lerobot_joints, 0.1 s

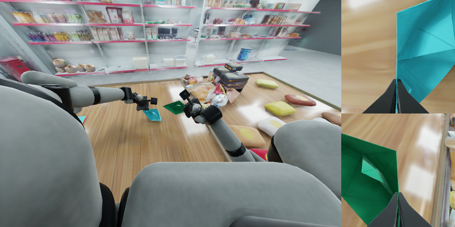R joints 1 26 -31 -146 -9 72 -4, 516 -47 166, 80 25 -55, 49 -79 36, 1. L joints -64 43 -77 -72 12 8 -38, 587 220 72, 31 -24 -92, -95 -1 -31, 1. Torso joints 498. Base. Camera 66 59 563, 70 -2 -72, -1 -100 2
{"right_j1.pos": 1.0, "right_j2.pos": 26.4, "right_j3.pos": -31.1, "right_j4.pos": -146.3, "right_j5.pos": -8.6, "right_j6.pos": 71.8, "right_j7.pos": -3.7, "right_grip.pos": 1, "left_j1.pos": -64.0, "left_j2.pos": 43.5, "left_j3.pos": -77.5, "left_j4.pos": -72.4, "left_j5.pos": 11.7, "left_j6.pos": 7.6, "left_j7.pos": -38.2, "left_grip.pos": 1, "t1.pos": 497.5, "forward.pos": 0.0, "left.pos": 0.0, "turn_left.pos": 0.0}

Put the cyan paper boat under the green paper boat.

{"right_j1.pos": 1.0, "right_j2.pos": 27.8, "right_j3.pos": -31.7, "right_j4.pos": -146.9, "right_j5.pos": -6.1, "right_j6.pos": 72.3, "right_j7.pos": -0.4, "right_grip.pos": 0, "left_j1.pos": -64.0, "left_j2.pos": 39.2, "left_j3.pos": -76.5, "left_j4.pos": -72.4, "left_j5.pos": 13.3, "left_j6.pos": 14.1, "left_j7.pos": -37.1, "left_grip.pos": 1, "t1.pos": 497.5, "forward.pos": 0.0, "left.pos": 0.0, "turn_left.pos": 0.0}
